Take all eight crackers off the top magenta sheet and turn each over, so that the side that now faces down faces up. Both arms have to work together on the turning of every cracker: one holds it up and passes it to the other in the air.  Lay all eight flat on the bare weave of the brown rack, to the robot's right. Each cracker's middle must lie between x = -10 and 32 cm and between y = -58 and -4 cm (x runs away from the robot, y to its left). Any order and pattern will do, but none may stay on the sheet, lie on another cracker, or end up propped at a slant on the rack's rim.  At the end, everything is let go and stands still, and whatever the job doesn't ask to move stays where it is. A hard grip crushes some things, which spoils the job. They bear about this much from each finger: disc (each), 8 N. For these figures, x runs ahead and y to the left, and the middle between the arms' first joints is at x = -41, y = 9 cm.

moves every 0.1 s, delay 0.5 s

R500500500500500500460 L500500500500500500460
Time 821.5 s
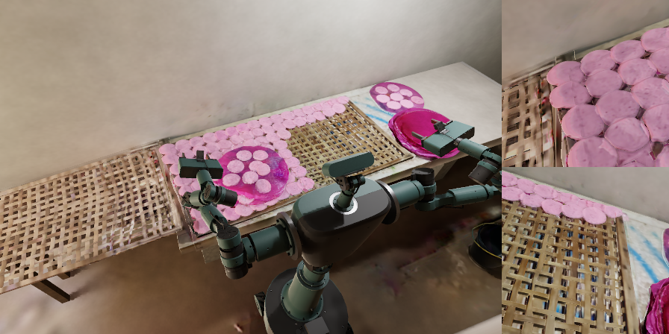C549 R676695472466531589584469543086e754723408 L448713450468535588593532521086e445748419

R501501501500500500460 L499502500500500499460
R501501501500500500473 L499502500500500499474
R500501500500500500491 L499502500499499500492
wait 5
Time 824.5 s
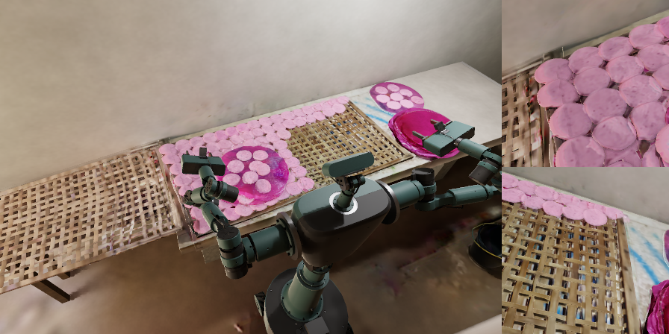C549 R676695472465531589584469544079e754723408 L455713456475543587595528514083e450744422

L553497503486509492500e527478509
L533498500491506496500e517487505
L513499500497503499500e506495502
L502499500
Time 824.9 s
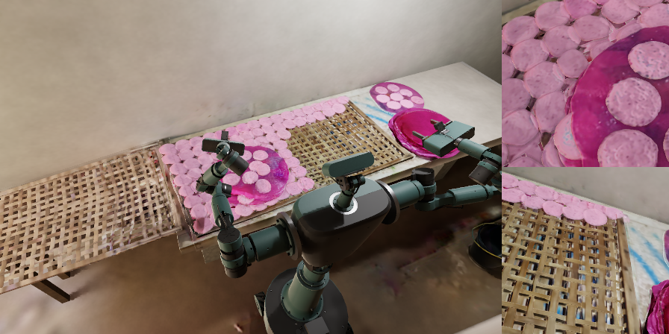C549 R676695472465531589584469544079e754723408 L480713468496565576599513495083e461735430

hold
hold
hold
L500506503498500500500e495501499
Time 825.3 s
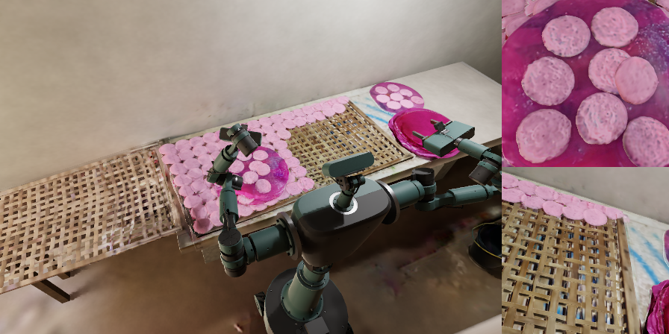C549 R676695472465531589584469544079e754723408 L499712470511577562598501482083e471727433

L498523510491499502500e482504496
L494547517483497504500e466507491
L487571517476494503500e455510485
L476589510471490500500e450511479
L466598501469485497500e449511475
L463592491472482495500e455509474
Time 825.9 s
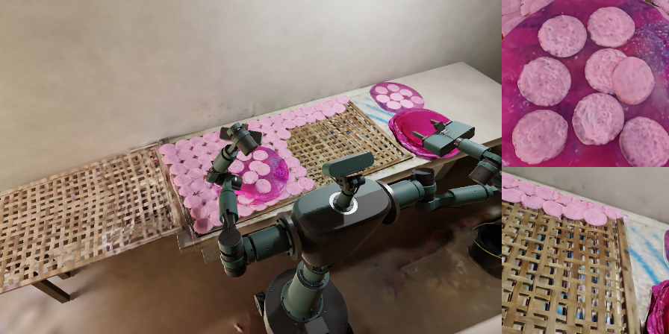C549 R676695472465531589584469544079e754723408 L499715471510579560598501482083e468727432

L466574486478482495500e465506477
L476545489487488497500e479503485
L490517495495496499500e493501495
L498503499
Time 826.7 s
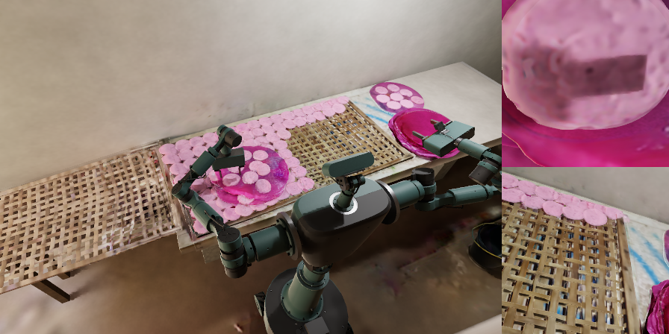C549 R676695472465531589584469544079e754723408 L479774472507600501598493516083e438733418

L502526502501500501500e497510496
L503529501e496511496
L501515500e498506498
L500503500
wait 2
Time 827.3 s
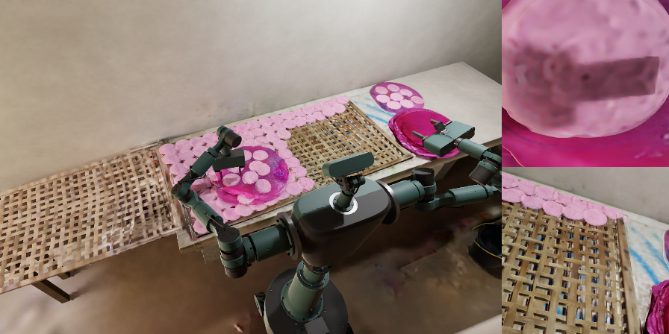C549 R676695472465531589584469544079e754723408 L481778473507600502599493516083e437734417

hold
L500500500501500501495
L500500500501500501495
L500500500500500500495
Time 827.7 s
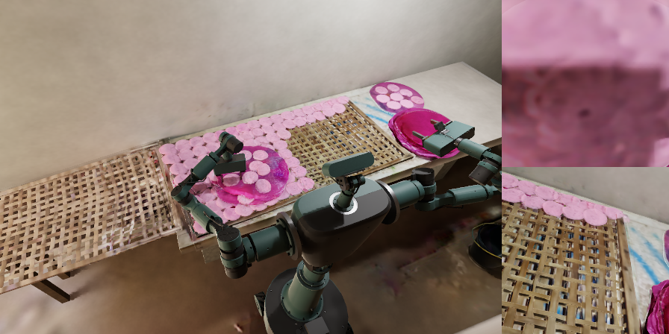C549 R676695472465531589584469544079e754723408 L481782473506600501599494515083e437737417

L500500500500500500495
L500500500500500500495
L500500500500500500495
L500500500500500500495
L500500500500500500495
L500500500500500500495
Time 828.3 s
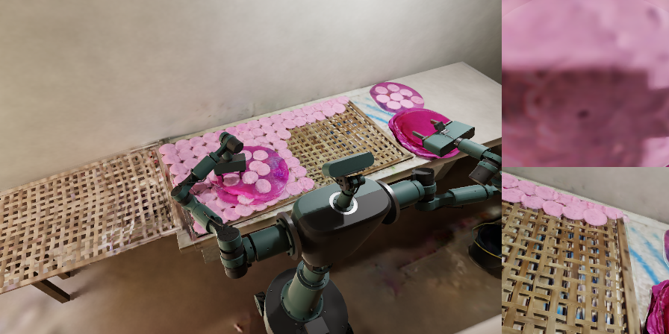C549 R676695472465531589584469544079e754723408 L481782473506600502599494516076e437737417

L500500500500500500495
hold
hold
hold
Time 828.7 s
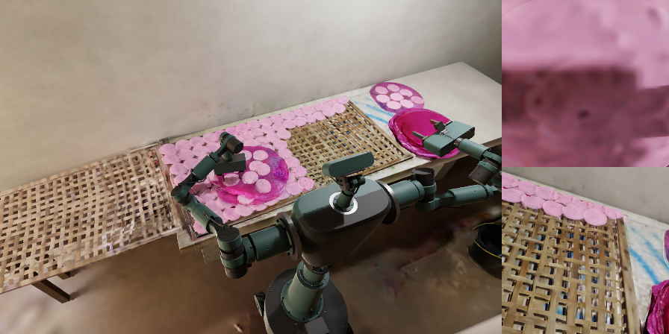C549 R676695472465531589584469544079e754723408 L481782473506600502599494516069e437737417

hold
hold
hold
hold
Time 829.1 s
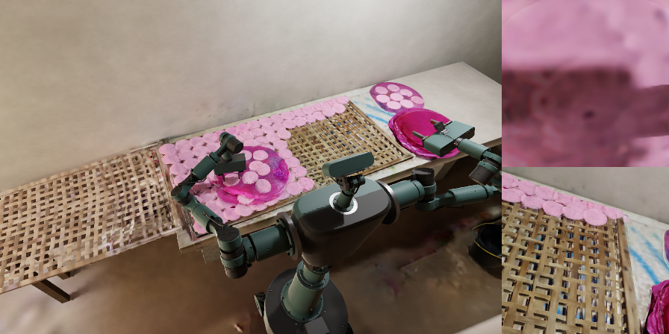C549 R676695472465531589584469544079e754723408 L481782473506600502599494516066e437737417

hold
L500494500
L500488500
L500486500e509508505
L500486500e512513506
L501487500
L500487500
L500490500e509506505
L500496500e509509504
hold
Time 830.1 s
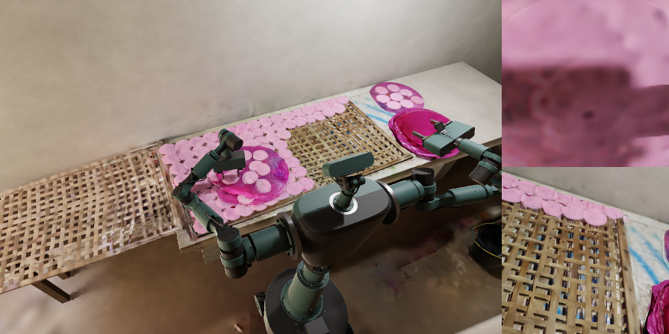C549 R676695472465531589584469544079e754723408 L480777473505600502598494516066e438737418

hold
hold
L506499503500499498500e502500502
L523497511501496491500e508501505
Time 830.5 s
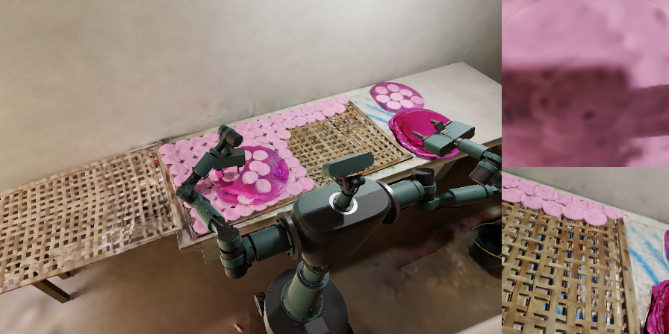C549 R676695472465531589584469544079e754723408 L480773473506600502598494516066e441738420

L544492521501492482500e514502509
L563485528500488474500e522503512
L579475533498485468500e528503514
L589463537495483463500e533502515
L592451538491482459500e536503515
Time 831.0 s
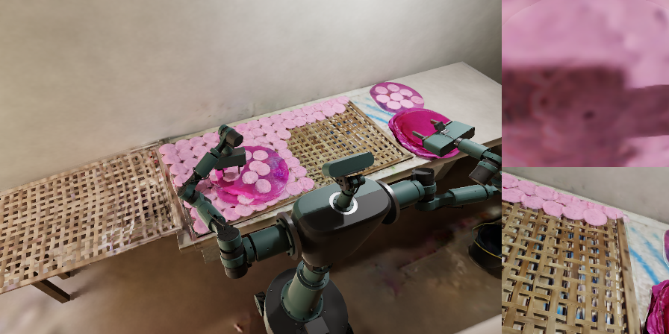C549 R676695472465531589584469544079e754723408 L483773474509600503598491517066e443739421

L589441537487482456500e539503514
L580435537483482456500e540502512
L569435535479484458500e541500510
L556439533477486461500e538499507
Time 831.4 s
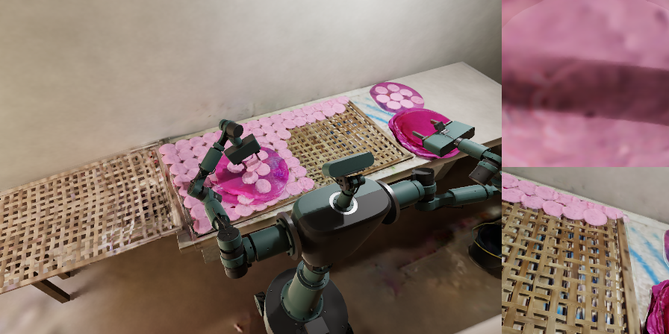C549 R676695472465531589584469544079e754723408 L512764487548587507580453537066e453740426

L544449531477489466500e534498505
L532461526479492472500e530497504
L521473519484494480500e521499502
L512486511491497489500e512499501
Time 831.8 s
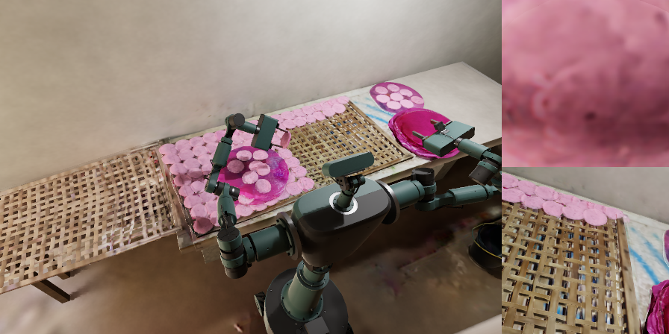C549 R676695472465531589584469544079e754723408 L552735506592536513516431571066e471741431

L505495504496499495500e506498501
hold
hold
hold
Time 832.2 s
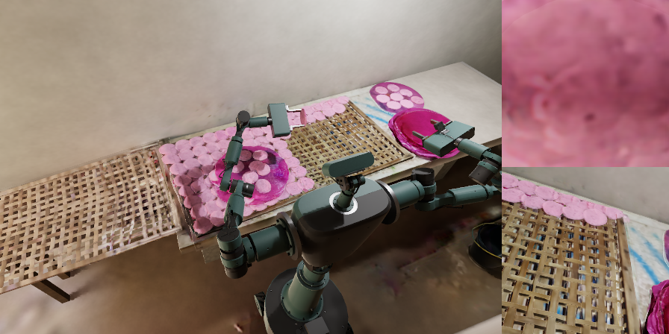C549 R676695472465531589584469544079e754723408 L566718516598502521483454587066e483741433

hold
R499499502e500496498
R496498506498501502500e499492496
R493496512497501504500e498487495
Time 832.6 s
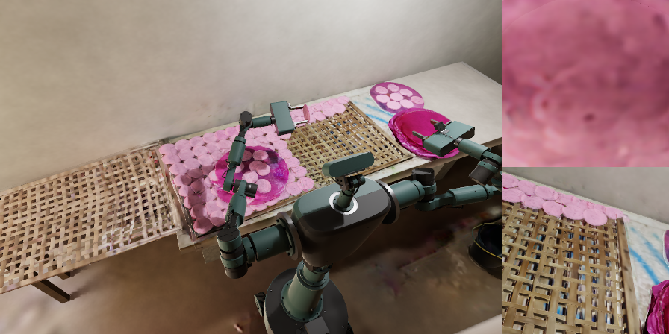C549 R676695472465531589584469544079e754723408 L568715518597496522478461589066e486741433

R490495519496501505500e498484495
R488495524495501507500e497478495
R486497530494501508500e495475495
R485500536493502509500e494470496
R484504540493503509500e492466499
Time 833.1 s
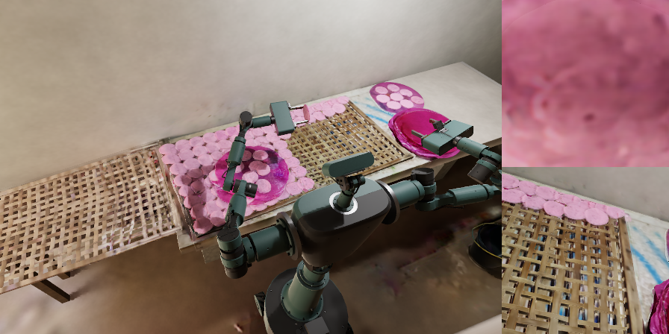C549 R674695475465532588585472544079e754720407 L568715518597496522478461589066e486741433

R484509543492503509500e490463501
R485514545492502508500e488461504
R486522545492502508500e486461508
R486528544492502507500e483461512
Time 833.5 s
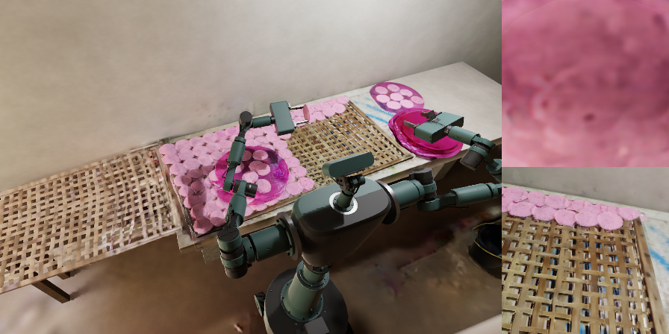C549 R669693486463534586588485544079e752711406 L568715518597496522478461589066e486741433

R489537541490501505500e481461516
R490541535490500505500e480464518
R491546530490500505500e479466522
R493550524490499503500e478470524
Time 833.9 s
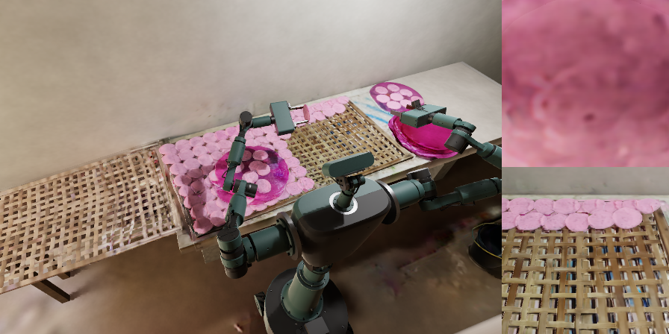C549 R663698505461539583591503541079e747695407 L568715518597496522478461589066e486741433

R494551517490498503500e478473525
R496550510489498503500e479477525
R498548504489498501500e480482525
R500543500490498502500e482486522
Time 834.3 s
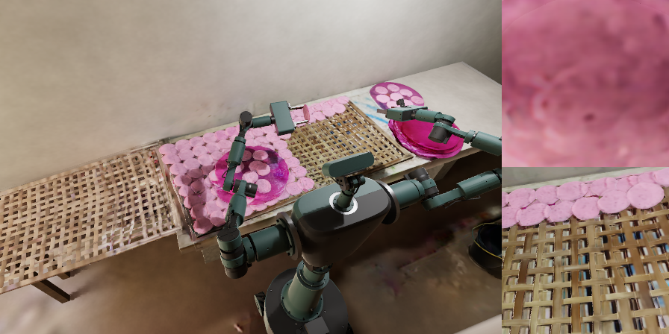C549 R658713522458547578591517538079e739679413 L568715518597496522478461589066e486741433

R500537496491498502500e483488519
R501530494493497500500e485490516
R501521496493500502500e486490511
R501511498496500501500e494497506
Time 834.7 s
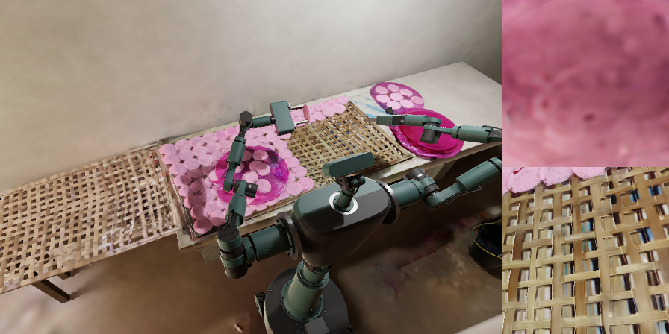C549 R655735528454556569589527537079e731669424 L568715518597496522478461589066e486741433

R500504499e507506501
hold
hold
hold
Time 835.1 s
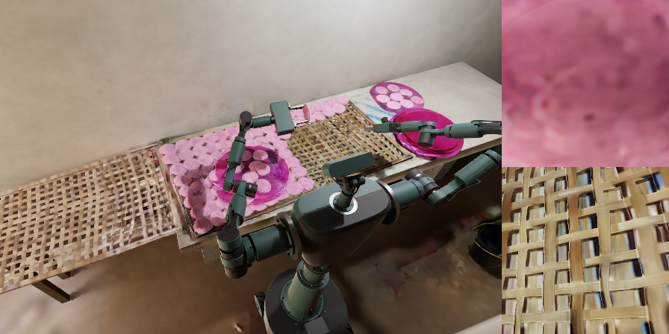C549 R655750527451563559587535534079e724664432 L568715518597496522478461589066e486741433

hold
R499499501e497498501
R497495506501500502500e494496504
R493489513501499504500e490494508
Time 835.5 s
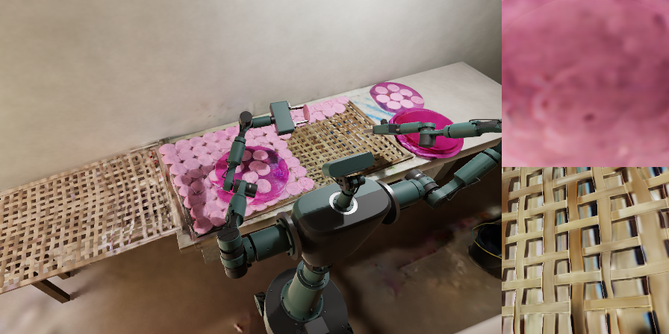C549 R655751526450564558587536535079e723663433 L568715518597496522478461589066e486741433

R488484518501499507500e486492512
R483481521502498508500e482491516
R477477523501497510500e478490520
R471474524500495511500e474491523
R465472523500494512500e471492526
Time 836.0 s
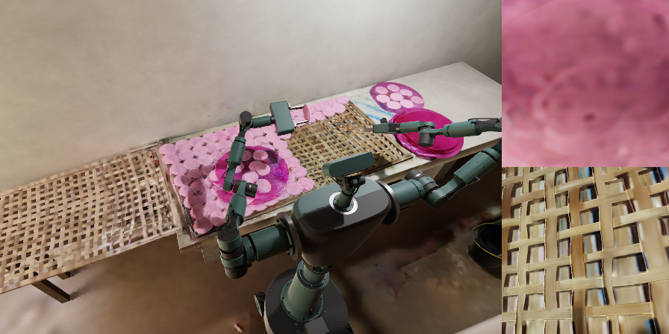C549 R654749529448562559586538535079e720661435 L568715518597496522478461589066e486741433

R458473519499491513500e468494529
R452473514497489514500e466497531
R447475509496487513500e465501532
R443476501495485513500e465504532
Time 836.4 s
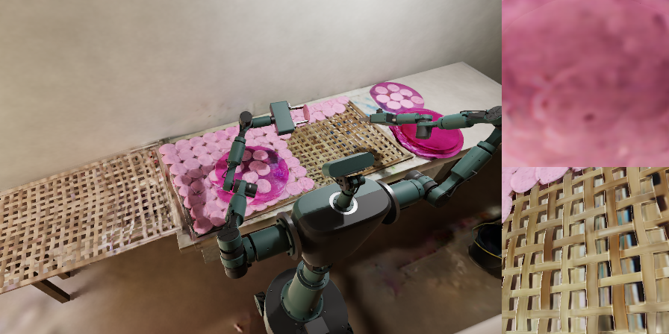C549 R646740538438554558578548539079e713658442 L568715518597496522478461589066e486741433

R443480493493483513500e464508533
R444480487492481513500e464511531
R448483482491481513500e466514530
R453487478491481511500e468515527
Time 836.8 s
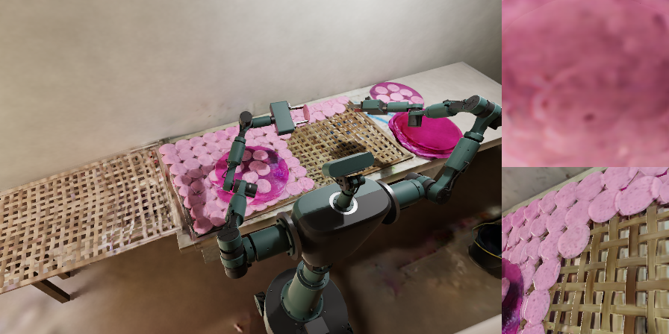C549 R627728545421540546560564547079e699656454 L568715518597496522478461589066e486741433

R459490475490482510500e471516524
R466491475490483508500e475516520
R473493477492485507500e478515516
R480495481493488506500e482513513
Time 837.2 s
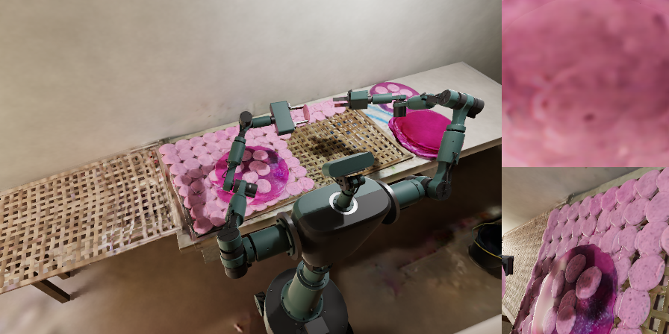C549 R603718542405526520532579552079e684659468 L568715518597496522478461589066e486741433

R487497486494491503500e488509509
R493498492497495502500e493505504
R497499497e497502501
hold
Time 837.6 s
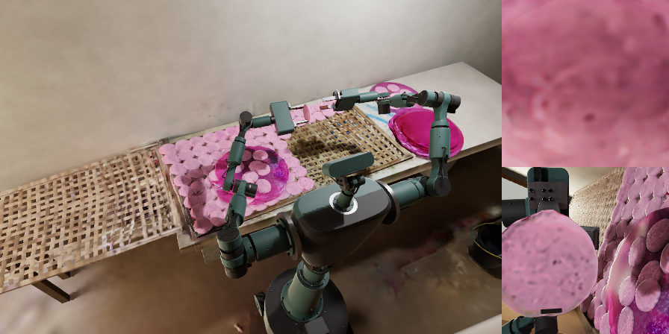C549 R586713532401512491507589545079e673666477 L568715518597496522478461589066e486741433

hold
hold
hold
R484502491e492498497
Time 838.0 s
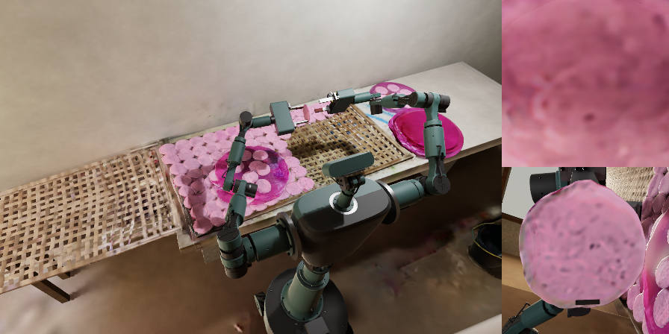C549 R581712526402507479498592539079e667669481 L568715518597496522478461589066e486741433

R455508473500499501500e476495493
R451511468e473496493
R476506482e486498496
R495502496
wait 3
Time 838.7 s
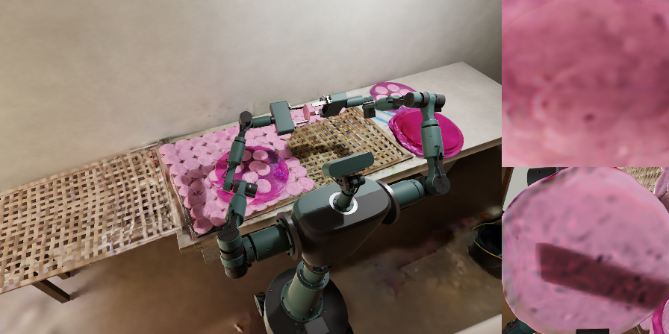C549 R569714519403505478496592539079e662669480 L568715518597496522478461589066e486741433

R501500501500500500495
R500500500500500500495
R500500500500500500495
R500500500500500500495
R500500500500500500495
R500500500500500500495
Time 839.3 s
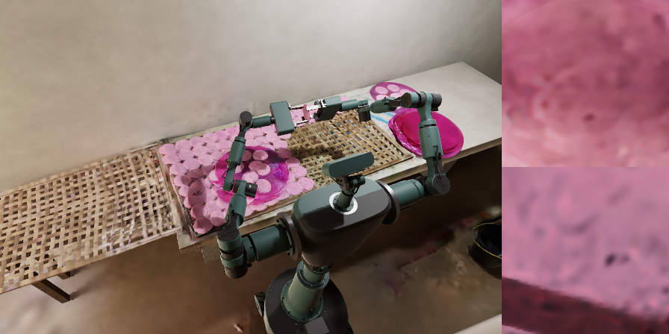C549 R565715516403505477496592538078e659668479 L568715518597496522478461589066e486741433

R500500500500500500495
R500500500500500500495
R500499500500500500495
hold
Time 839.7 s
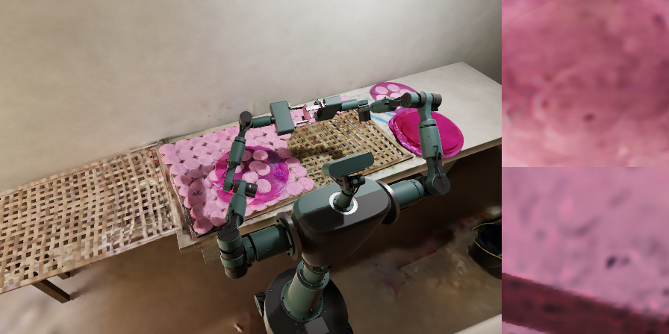C549 R565714516403505477496592538070e659668479 L568715518597496522478461589066e486741433

hold
hold
R500500500500500500508
hold
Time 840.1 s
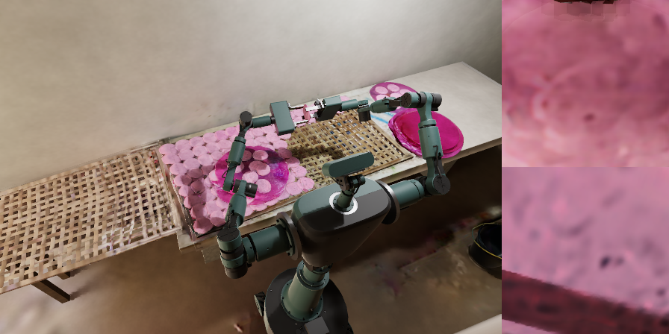C549 R565715517403505477496592538065e659668479 L568715518597496522478461590066e486741433

hold
hold
L500500500500500500517
L500500500500500500517
L500500500500500500507
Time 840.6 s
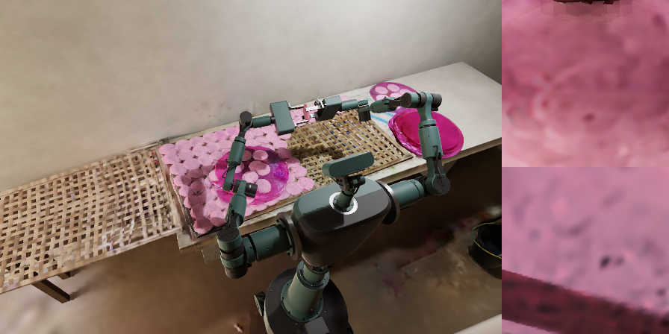C549 R565715517403505477496592538065e659668479 L568715518597496522478461590066e486741433

hold
hold
hold
hold
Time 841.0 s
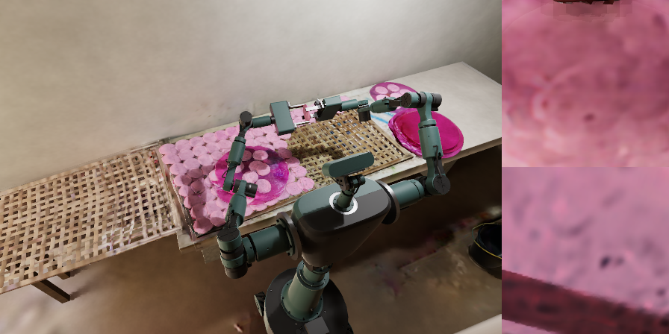C549 R565715517403505477496592538065e659668479 L568715518597496522478461590079e486741433

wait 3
R514499504e507500501
R539497510e521499502
R544497510e523499502
R522499505e511500501
R504500501
hold
hold
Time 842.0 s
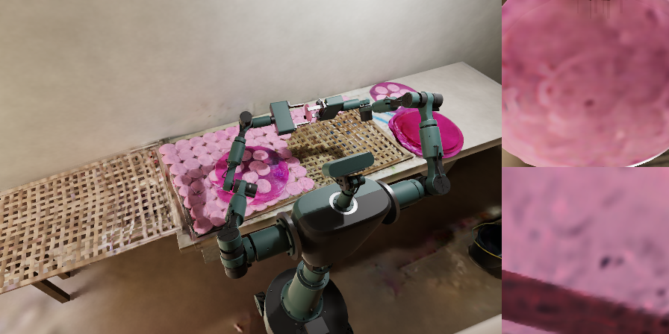C549 R570714518403506477496592539065e661668479 L568715518597496522478461590083e486741433

hold
R503513505500500495500e498503502
R514546517502501483500e492509507
R534584532504501468500e485516512
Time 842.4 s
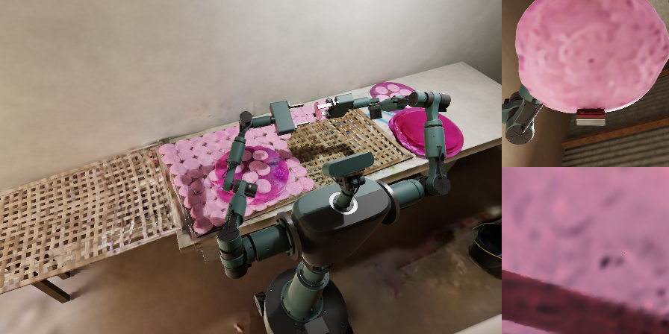C549 R579714520403505478496592539065e666669480 L568715518597496522478461590083e486741433

R560610544505502454500e480524516
R586615551508502446500e478528516
R607602555510501442500e477532516
R613576554511501444500e479532514
R606545551512500450500e483528511
R581520540510499461500e487522508
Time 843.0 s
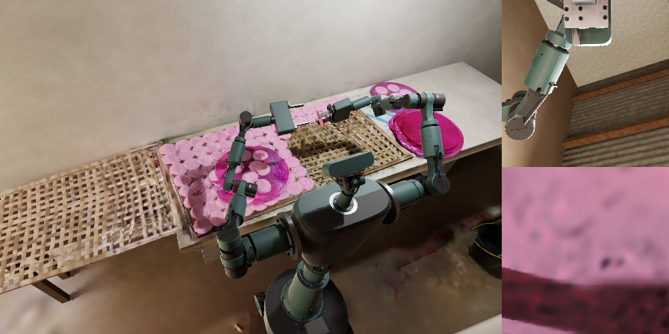C549 R590740530411540480529586542065e662673483 L568715518597496522478461590083e486741433

R547506525507498477500e492513504
R516501509503499492500e497505501
R502500502
hold
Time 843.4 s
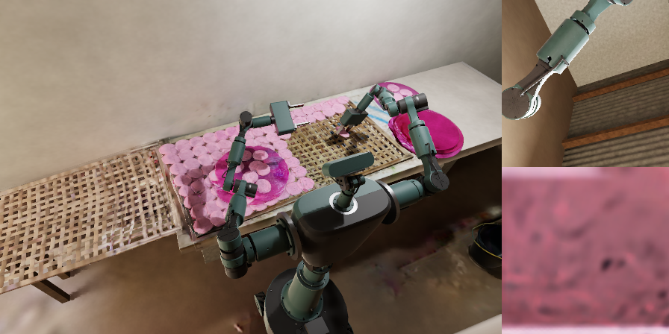C549 R635778553470595492582530549065e653685489 L568715518597496522478461590083e486741433

hold
hold
R500508500e499504502
R500523500e497511504
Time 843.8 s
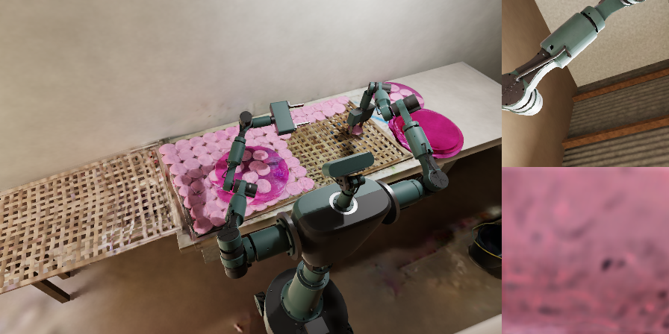C549 R652782562499600500586500551065e650691491 L568715518597496522478461590083e486741433

R500525500e497512505
R500512499e499506502
R500502499
hold
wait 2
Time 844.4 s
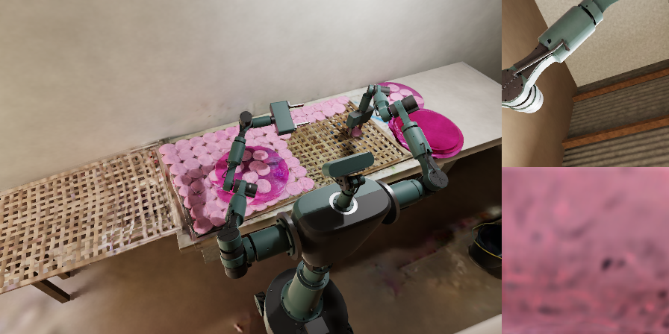C549 R652787562500600500586500551065e649692491 L568715518597496522478461590083e486741433

L499504499502501503500e498497501
L496514495507502510500e493495501
L491527489514504519500e487494500
L482541486519507527500e481492500
L470552485522509533500e477489500
L456561484523512538500e473489498
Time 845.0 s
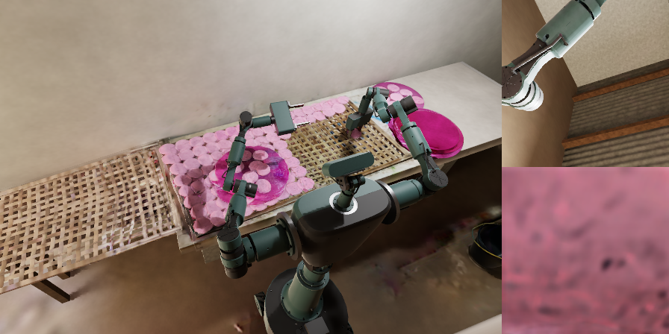C549 R652789562500600500586500551065e649694492 L568716518598497522479461589083e484740433

L441565483521515541500e472486497
L426563482519518544500e471483496
L415557482514520544500e473483495
L407547482510519542500e474484494
